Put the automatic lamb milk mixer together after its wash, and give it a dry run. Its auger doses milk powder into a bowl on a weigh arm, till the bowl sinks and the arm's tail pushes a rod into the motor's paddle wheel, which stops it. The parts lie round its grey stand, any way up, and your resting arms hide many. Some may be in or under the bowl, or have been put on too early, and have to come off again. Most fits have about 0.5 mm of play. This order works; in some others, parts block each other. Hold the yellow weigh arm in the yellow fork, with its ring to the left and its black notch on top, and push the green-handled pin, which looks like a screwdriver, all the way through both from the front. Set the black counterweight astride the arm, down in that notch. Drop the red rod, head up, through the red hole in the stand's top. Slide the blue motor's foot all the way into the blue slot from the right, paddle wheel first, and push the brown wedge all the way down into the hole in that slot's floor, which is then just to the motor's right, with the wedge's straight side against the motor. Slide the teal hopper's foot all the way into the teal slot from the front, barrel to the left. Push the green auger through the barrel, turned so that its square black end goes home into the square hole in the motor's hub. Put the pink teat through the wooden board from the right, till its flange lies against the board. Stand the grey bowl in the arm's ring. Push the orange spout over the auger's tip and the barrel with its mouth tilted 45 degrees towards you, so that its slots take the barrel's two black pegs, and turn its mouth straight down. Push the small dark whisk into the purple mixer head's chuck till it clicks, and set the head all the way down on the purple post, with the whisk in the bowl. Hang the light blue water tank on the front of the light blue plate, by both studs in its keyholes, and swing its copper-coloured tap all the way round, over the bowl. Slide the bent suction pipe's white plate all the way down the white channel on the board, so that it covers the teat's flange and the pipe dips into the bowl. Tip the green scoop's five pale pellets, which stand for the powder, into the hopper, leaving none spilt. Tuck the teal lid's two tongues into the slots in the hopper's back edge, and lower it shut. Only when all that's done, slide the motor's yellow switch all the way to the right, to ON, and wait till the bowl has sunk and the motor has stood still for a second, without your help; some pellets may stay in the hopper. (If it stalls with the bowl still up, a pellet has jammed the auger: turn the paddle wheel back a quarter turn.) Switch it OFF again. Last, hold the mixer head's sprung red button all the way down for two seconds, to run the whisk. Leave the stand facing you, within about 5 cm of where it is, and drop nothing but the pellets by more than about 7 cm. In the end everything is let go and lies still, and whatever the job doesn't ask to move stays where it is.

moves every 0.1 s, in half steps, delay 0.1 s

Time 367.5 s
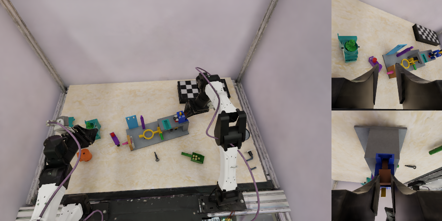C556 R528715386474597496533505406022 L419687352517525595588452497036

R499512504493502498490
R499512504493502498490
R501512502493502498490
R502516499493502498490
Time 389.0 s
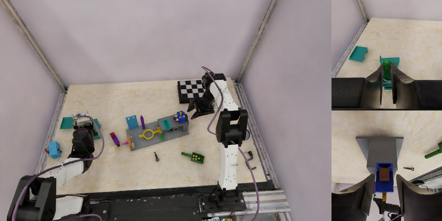C556 R534716388474596493532502405046 L402705374468515594595509531016

L505488494
L505488494
L505486494
L503486495
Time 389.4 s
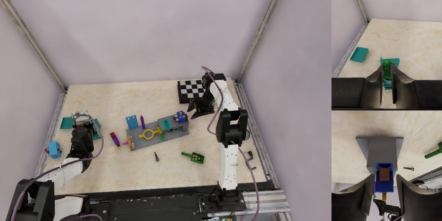C556 R534716388474596493532502405046 L402702373468515594595509531016

L503486495
L503486495
L503484495
L503486495
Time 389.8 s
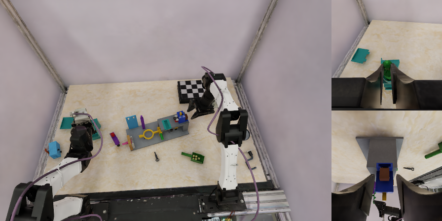C556 R534716388474596493532502405046 L402700373468515594595509531016

L503484495
L503484495
L503486495
L502484493
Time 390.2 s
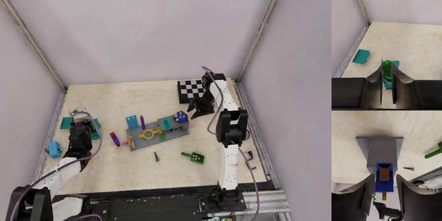C556 R534716388474596493532502405046 L402697373468515594595509531016

L504484493
L505484494
L505484494
L502486493
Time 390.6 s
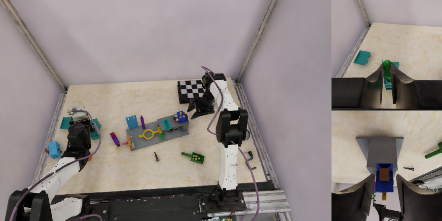C556 R534716388474596493532502405046 L402694373468514594595509531016

L502488493
L502488491
L502486493
L502488493
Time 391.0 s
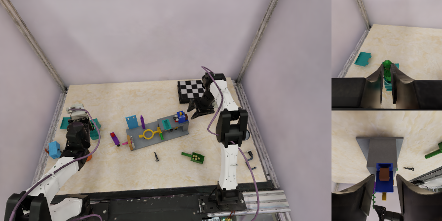C556 R534716388474596493532502405046 L402692373468514594595509531016

L502488493
L502488491
L502488491
L502492493
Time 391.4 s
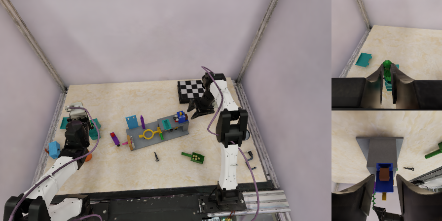C556 R534716388474596493532502405046 L402689373468514594595509531016

L502498493
L502504493
L502504493
L502504493
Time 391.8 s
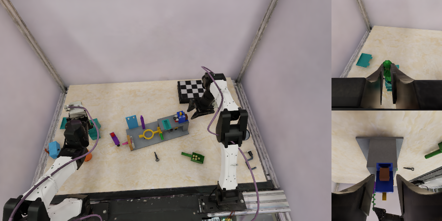C556 R534716388474596493532502405046 L402688373468515594595509531016

L502502493
L503502495
L503500497
L504498499
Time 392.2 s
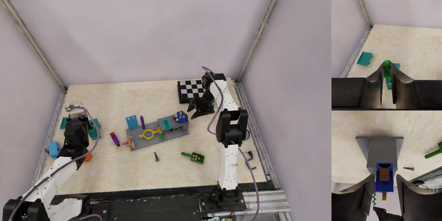C556 R534716388474596493532502405046 L402689372468516593595510531016

hold
hold
hold
hold
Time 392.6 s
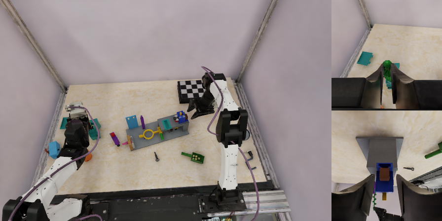C556 R534716388474596493532502405046 L402689372468516593594510531016

hold
R503478495508496498500 L502480499
R503456489515490495500 L501462498
R508428483526486490500 L501444498
R516410477533480486500 L501440496
R518410470534476482500 L500458494492500494490
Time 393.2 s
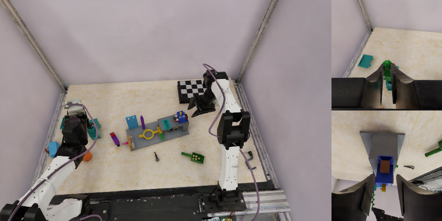C556 R535709388474597500534509406046 L403681372468514594595509531016

R519422465533474478500 L500480492484500488490
R514460471521478479500 L500502492484500488490
R517468472523478479500 L507514490480500481490
R520466475526476476500 L517522487476500476490
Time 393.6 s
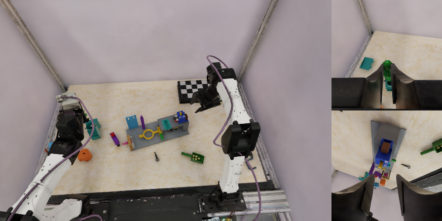C556 R536693384479596517544524413046 L403673372468516593595506532016

R523458472534474473500 L528520483474500468490
R523444479542472473500 L538520481473500464490
R524448483547472474500 L556544471467502460490
R524456489547472474500 L568564463462502455490
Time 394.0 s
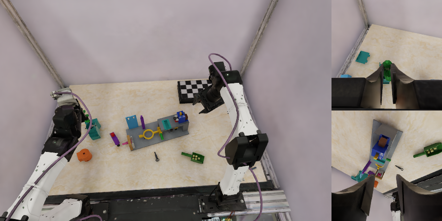C556 R539684377485594529555533423046 L406669370470526592594496532016

R522476498544474472500 L577578457460500455490
R518484505540474474500 L580582452460498455490
R515492514535478477500 L569576457466496462490
R513496517536480479500 L562576457467492466490
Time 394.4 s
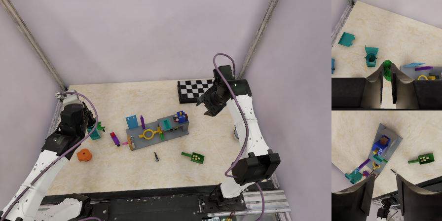C556 R542677371488588545567541438046 L418675364480543588593482531016

R513498517536482479500 L560574457470492467490
R513500515536482479500 L564572456471492467490
R511494516538482481500 L566572456472490469490
R512496519540482480500 L566576456473490471490
